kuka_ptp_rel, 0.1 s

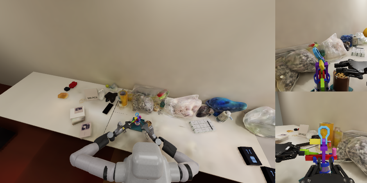R joints 9 40 -52 -109 30 -9 -16, 444 12 190, 79 61 1, 61 -79 -1, 21. L joints -44 68 86 -104 -59 -27 -8, 446 111 184, 62 -77 -10, -78 -63 -1, 10. Camera -42 72 1269, 65 -1 -76, 0 -100 2

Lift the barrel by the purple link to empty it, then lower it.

R: PTP_REL {A1 1.58, A2 -2.03, A3 -0.17, A4 1.69, A5 -0.04, A6 1.02, A7 0.37}
R: GRIP(21.0)
L: PTP_REL {A1 -0.13, A2 0.84, A3 -0.07, A4 -0.84, A5 -0.24, A6 0.21, A7 -0.10}
L: GRIP(0.0)
